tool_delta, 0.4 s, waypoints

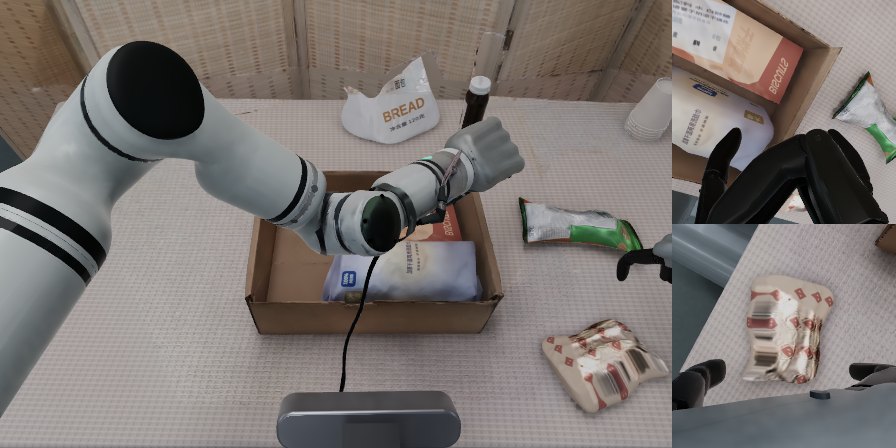R 400 567 279, -26 93 -25, -48 10 87, 88, tips -6 85 134, -14 157 140, -19 80 84, -35 83 78, -48 85 62. L 182 529 447, 11 99 2, 88 -11 46, 76, tips 33 83 129, 50 146 138, 34 80 72, 52 83 65, 65 78 56. Camera 713, -2 81 59, 100 3 0

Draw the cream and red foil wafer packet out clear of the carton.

R500500500500500500507t500500500i500500500 L499494488499500499508m500500500
